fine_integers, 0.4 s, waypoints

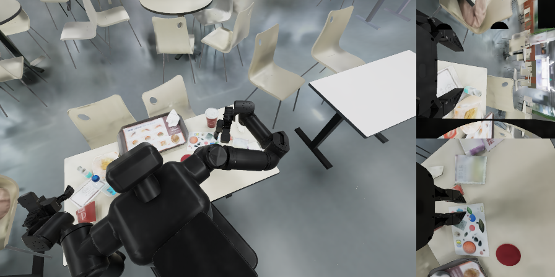R 214 -503 40, 13 0 -99, 72 68 9, 28. L 481 358 109, 79 -17 -59, -23 -97 -2, 108. Camera -237 -17 1055, 41 -35 -84, -65 -76 0
21367,-50260,4046,12015,27753,751,2777,48119,35812,10877,27042,-3288,13812,10780

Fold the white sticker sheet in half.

21470,-50300,2539,10852,28931,-289,2638,48119,35812,10877,27042,-3288,13812,10780
